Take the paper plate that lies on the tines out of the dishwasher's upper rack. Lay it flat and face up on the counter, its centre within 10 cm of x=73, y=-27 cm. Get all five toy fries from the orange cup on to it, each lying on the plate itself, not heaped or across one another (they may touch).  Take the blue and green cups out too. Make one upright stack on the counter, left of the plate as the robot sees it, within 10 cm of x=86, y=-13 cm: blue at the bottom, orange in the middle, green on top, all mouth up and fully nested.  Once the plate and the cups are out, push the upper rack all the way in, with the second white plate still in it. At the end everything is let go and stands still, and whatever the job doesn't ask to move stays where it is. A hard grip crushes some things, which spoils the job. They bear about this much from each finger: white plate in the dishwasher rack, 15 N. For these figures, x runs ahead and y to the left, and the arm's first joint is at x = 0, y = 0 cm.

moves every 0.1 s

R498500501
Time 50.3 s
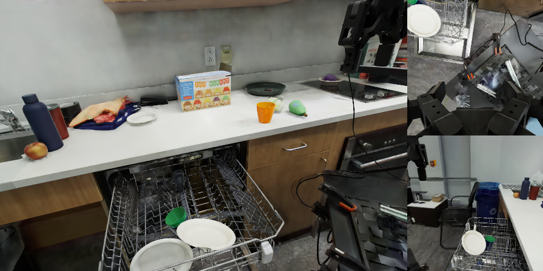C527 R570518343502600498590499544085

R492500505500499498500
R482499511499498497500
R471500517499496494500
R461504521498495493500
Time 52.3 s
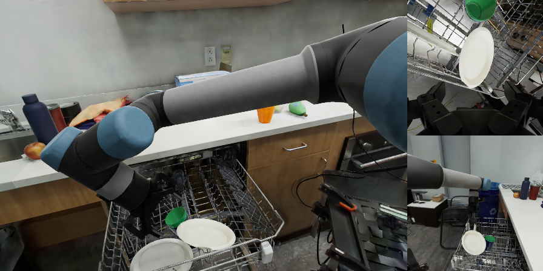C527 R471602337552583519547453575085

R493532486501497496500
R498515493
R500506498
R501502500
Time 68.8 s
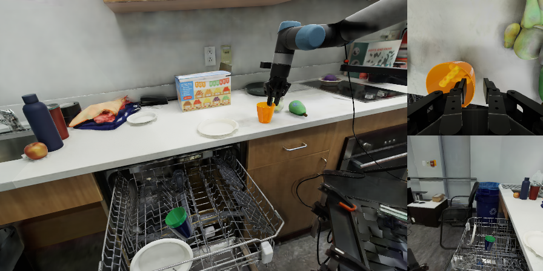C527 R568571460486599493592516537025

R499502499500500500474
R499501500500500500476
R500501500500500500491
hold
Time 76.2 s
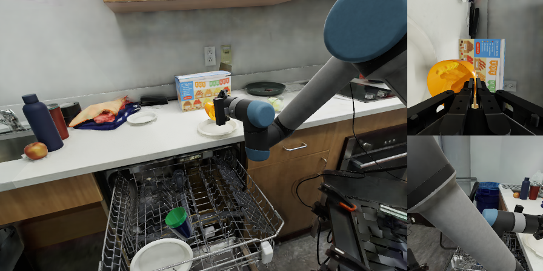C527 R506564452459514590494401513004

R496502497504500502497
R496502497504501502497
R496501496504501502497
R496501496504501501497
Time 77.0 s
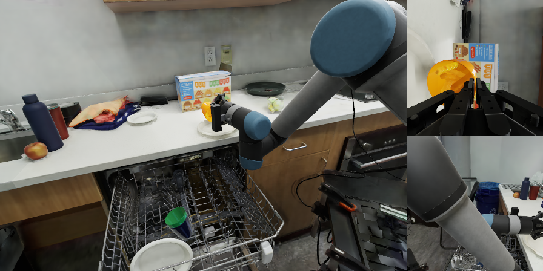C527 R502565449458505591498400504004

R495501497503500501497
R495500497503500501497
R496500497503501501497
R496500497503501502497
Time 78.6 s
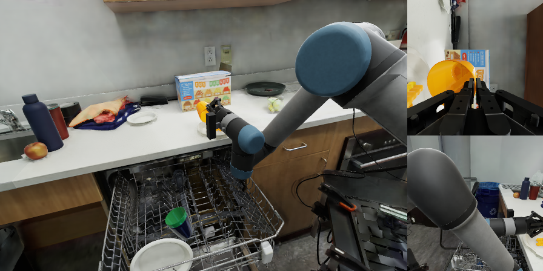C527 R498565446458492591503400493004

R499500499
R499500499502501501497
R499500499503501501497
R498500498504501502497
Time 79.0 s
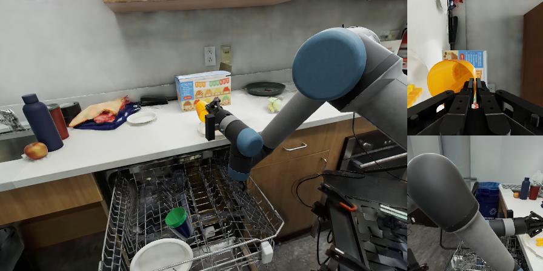C527 R497565445459489590504401489004

R499500499503500502497
R499500498503500501497
R499500499503500501497
R498500498503501501497
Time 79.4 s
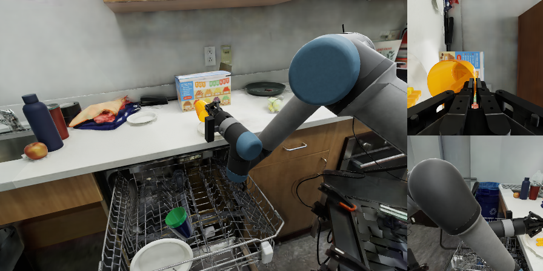C527 R496564444459484590506401486004

hold
hold
hold
hold
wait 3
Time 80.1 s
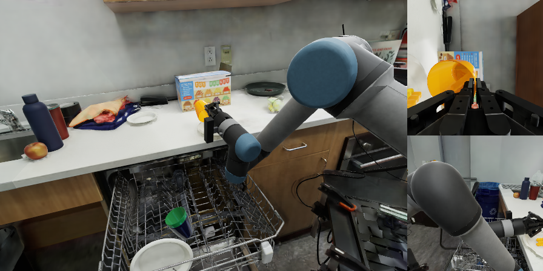C527 R496565444459483590506401485004

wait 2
R500491500498500500497
R500482500495500499497
R504473502489501497497
R508469503486501495497
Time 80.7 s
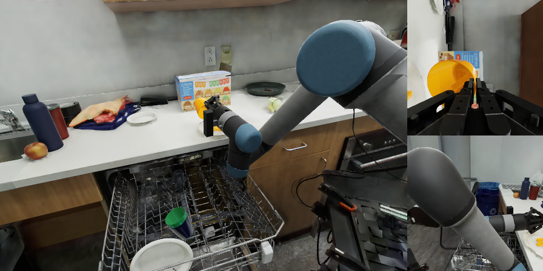C527 R497560445460492591504400493004

R513467504482502494497
R514466505482501494497
R515466505481502495497
R515466506481501495497
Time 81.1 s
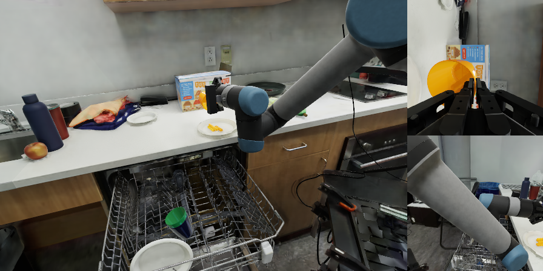C527 R501549446462517591496401516004

R515467505481502494497
R515466505481501494497
R514466504481501494497
R514466504481501495497
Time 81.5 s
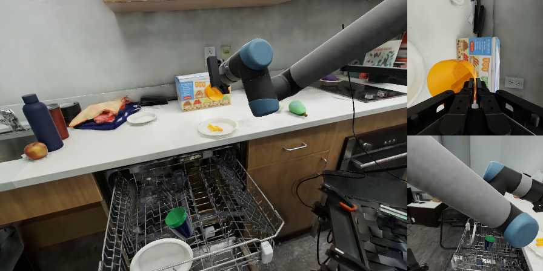C527 R506539448466542584488409540004

R514465504481501495497
R514465504481502495497
R510476502488501497497
R504487501495500499497
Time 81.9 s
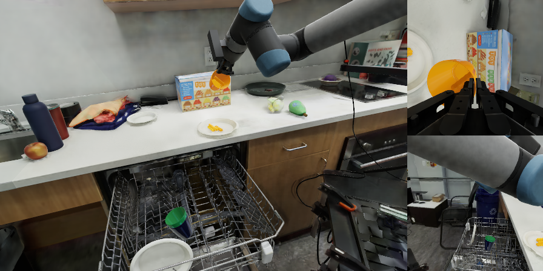C527 R510530449471559575483420557004

R501496499
R500495500
R501497499
R500497500
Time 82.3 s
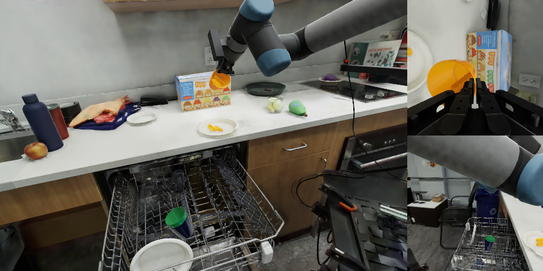C527 R510530449471559575483420557004

R501498499
R500498500
hold
hold
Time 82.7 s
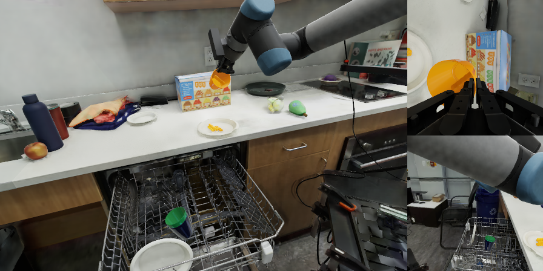C527 R510529449470559575484419557004

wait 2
R501502501
R503506505497501498497
R506513511494501496497
R509521518491501494497
R513528522488501492497
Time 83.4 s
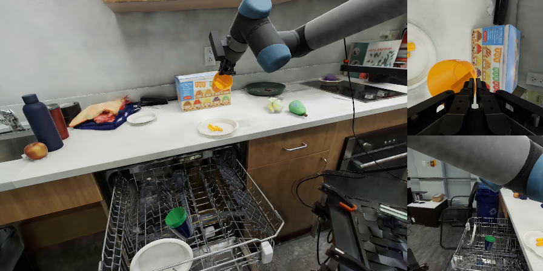C527 R513533453474566570480425563004

R517532525486501491497
R522535525483501490497
R526538525481501490497
R531539523479502490497
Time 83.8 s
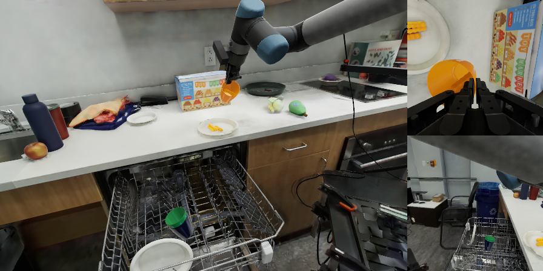C527 R521545462484582555473443578004

R534539521478502491497
R538537517477503491497
R540535512476503492497
R541531508476503493497
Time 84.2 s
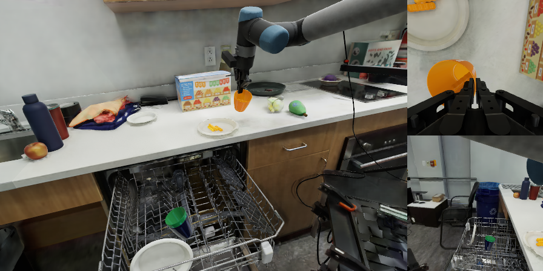C527 R535557467496596529472471591004

R540527504477503494497
R538523501478503495497
R536519497479503496497
R533515496481503497497
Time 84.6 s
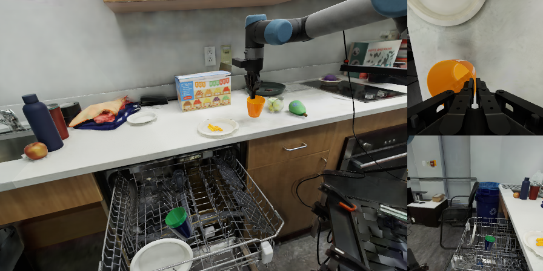C527 R549564467502600502475498597004

R528511495483503498497
R523509495486503498497
R517506496490502499497
R510505497494501499497
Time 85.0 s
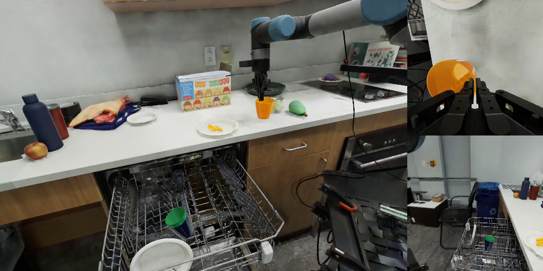C527 R557566465504599487478514597004

R504504499
R501504500
R500503501
R500503501
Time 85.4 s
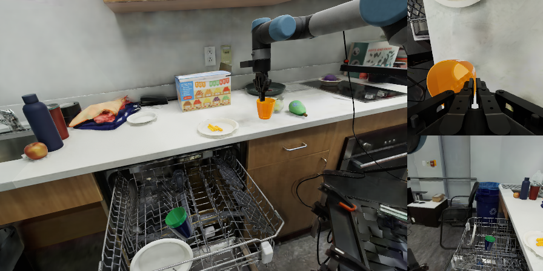C527 R557566465504599485478515596004

R500502501
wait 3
R500504500
R500508500
R500511500
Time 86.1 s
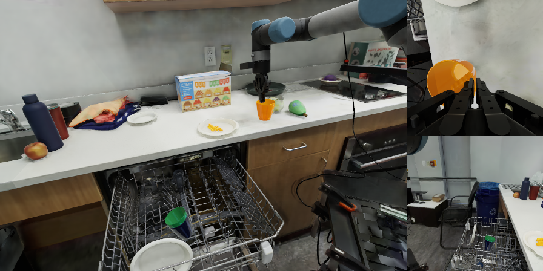C527 R557568465504599485478516596004

R500508500
R500506499
R500506499
R500506499
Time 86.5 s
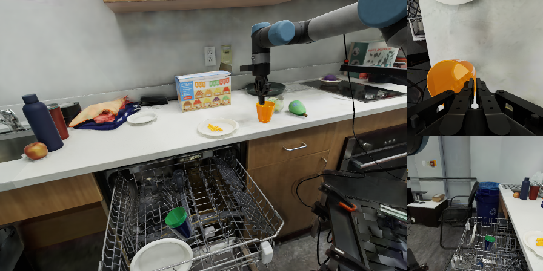C527 R557570465504599485478516596004

R500505500
R500503500
R500503500
R500503499500500500514
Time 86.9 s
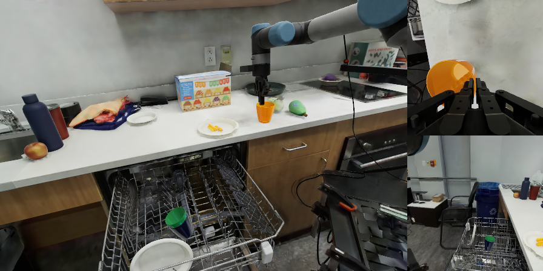C527 R557571465504599485478515596004

R500503499
R500503499
R500501500500500500493
R498502499500495500490
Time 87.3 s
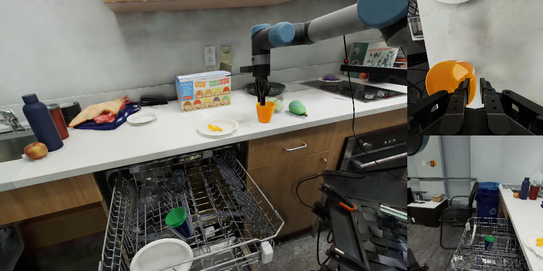C527 R557572465504599485478515596012

R496504498501489500492
R496506498501486501500
R497507498502487501500
R498506498502490500500
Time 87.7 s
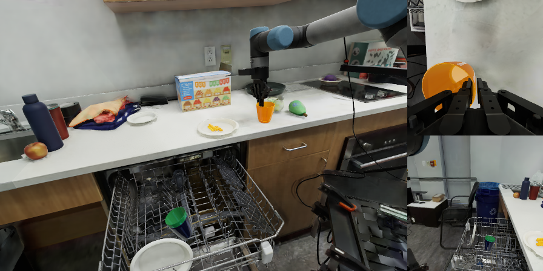C527 R556574465505599487463514592008

R498505498502492500500
R499502499501496500500
R500501500
R501501500
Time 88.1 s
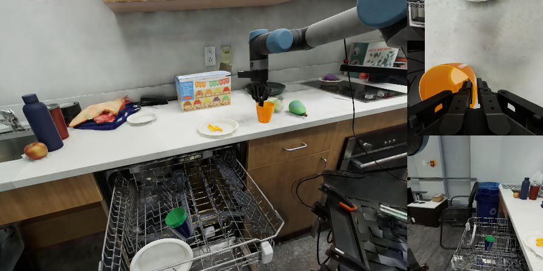C527 R556576464505599488459513590008

R501502499
R501502499
R500501500
R500500500
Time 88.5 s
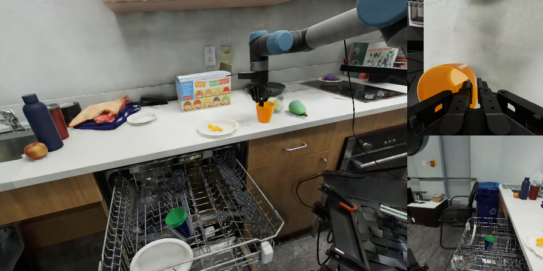C527 R556577464505599488459513590008

R500501500
R501501500
R500501500
R500501500
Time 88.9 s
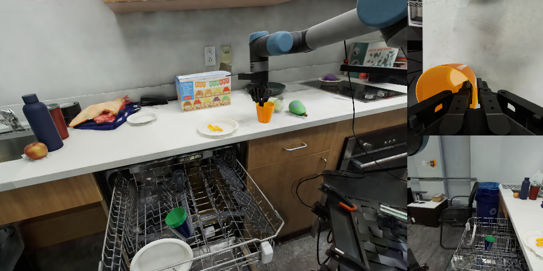C527 R556578464505599488459513590008

R500502500
R501502500
R501503499
R501503499
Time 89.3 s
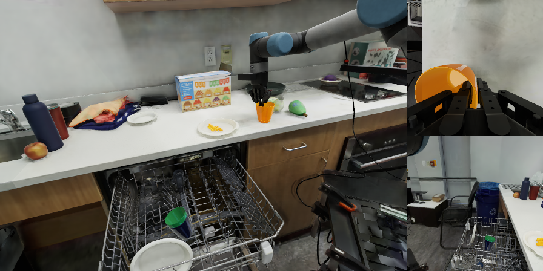C527 R556579464505599488459513590008

R500502500
R500501500
R500502500
R501503499
R501503499
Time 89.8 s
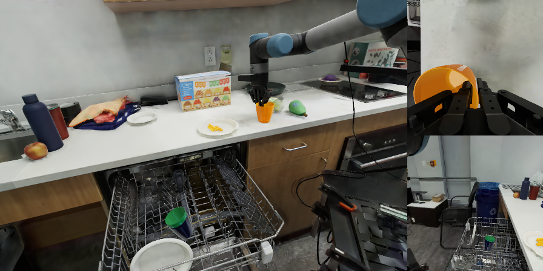C527 R556580464505599488459513590008

R501504499
R500503499
R500503499
R501502500
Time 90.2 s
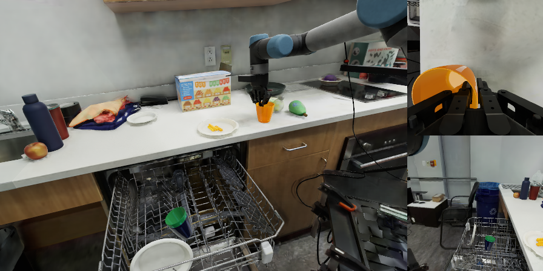C527 R556580464505599488459513590008

hold
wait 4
R500492501
R499484502499500499500
R499477503
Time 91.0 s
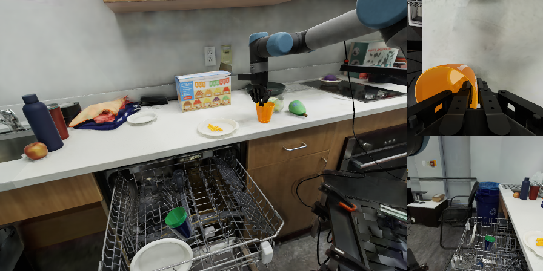C527 R556578464506599487459514590008

R499476503498500498500
R499483502
R499488501
R500495500501500500492
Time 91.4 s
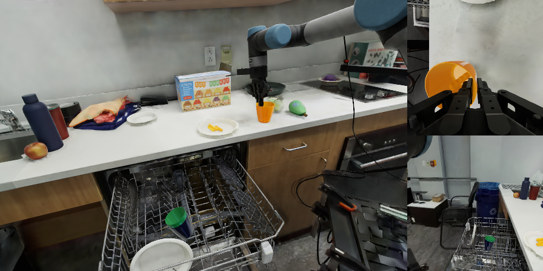C527 R556573465507599485459516590007

R500496500501500500492
R500496500501500500493
R500495500
R500495500
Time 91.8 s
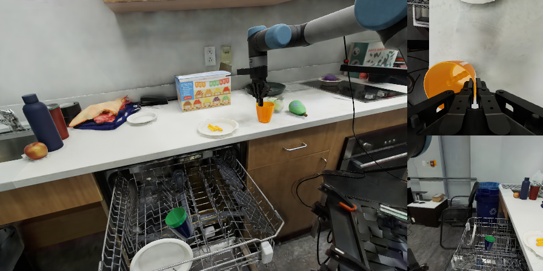C527 R556573464507599486459516590004

R500495500
R500493500
R500490500
R499481500
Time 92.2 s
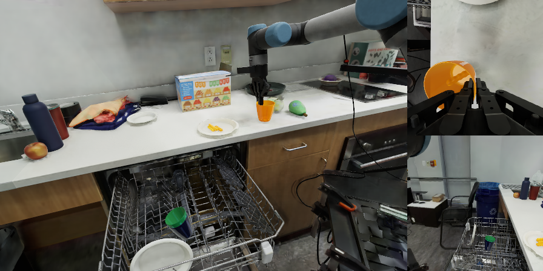C527 R556571464507599486459516590004

R498474500
R486463498504499502497
R474458497507499503497
R464453495509500505497
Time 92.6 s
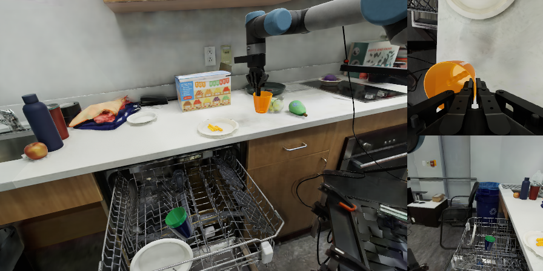C527 R550559464505599491458511590004

R462453495509500505497
R475469496506500504497
R487485498503500502497
R498497499
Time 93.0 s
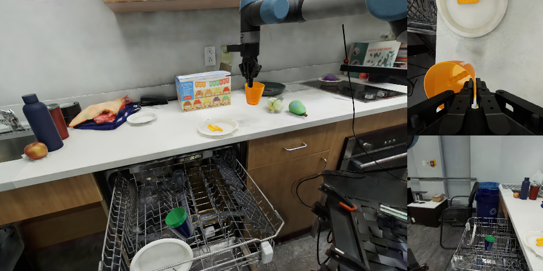C527 R543550463502600497458503591004

R498498499
R499498499
R498498500
hold
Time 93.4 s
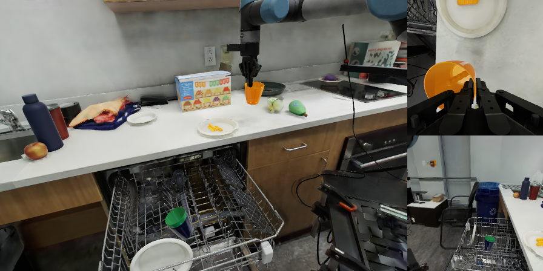C527 R542549463502600497458503591004

hold
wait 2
R499502500
R497504502502500500497
R494507506504499501497
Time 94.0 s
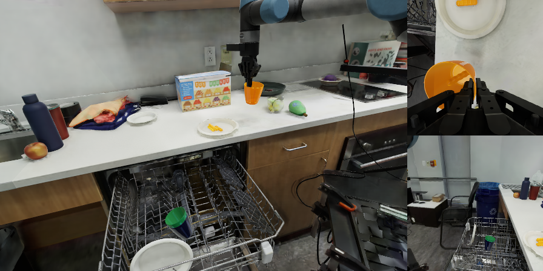C527 R541550463501600499458502591004

R490510509507499501497
R487511512509499502497
R484514513510499502497
R482514514512499503497
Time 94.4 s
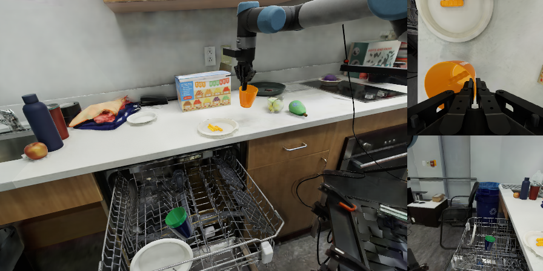C527 R536554467498600509457490590004

R480515514513499503497
R478516513515500504497
R477515512515499505497
R477515510516499505497
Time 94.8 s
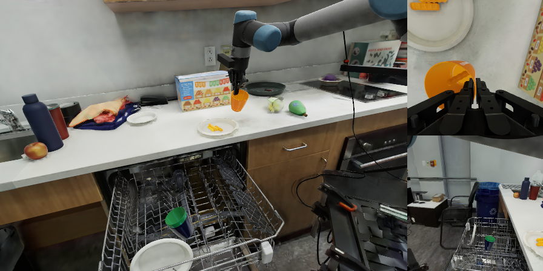C527 R528559472491596527457472586004

R477512508517499506497
R478510505517500506497
R478508501517500507497
R480504498517500507497
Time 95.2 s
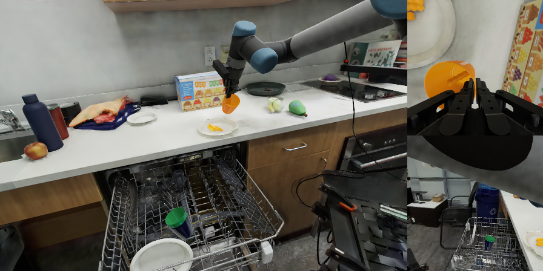C527 R519563473483587546460451578004

R482503495517500507497
R484500492517500507497
R486498489516501508497
R489497486515501508497
